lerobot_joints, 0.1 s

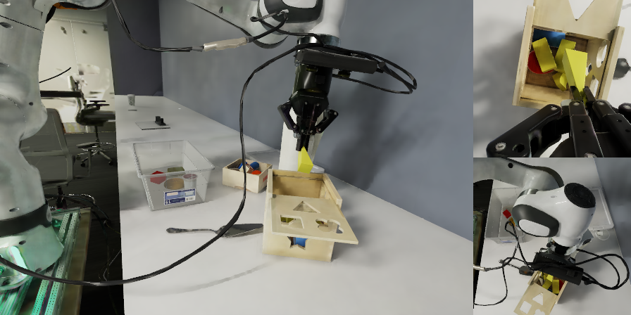R joints -13 17 -6 -90 -8 102 -85, 578 -242 217, -15 -12 -98, -92 38 10, 7. Camera 217 -640 351, 43 85 -31, 90 -44 4
{"j1.pos": -13.4, "j2.pos": 16.8, "j3.pos": -6.3, "j4.pos": -89.9, "j5.pos": -8.3, "j6.pos": 101.7, "j7.pos": -84.9, "grip.pos": 9}

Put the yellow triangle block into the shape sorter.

{"j1.pos": -14.9, "j2.pos": 20.8, "j3.pos": -6.6, "j4.pos": -89.9, "j5.pos": -8.0, "j6.pos": 104.5, "j7.pos": -87.3, "grip.pos": 0}
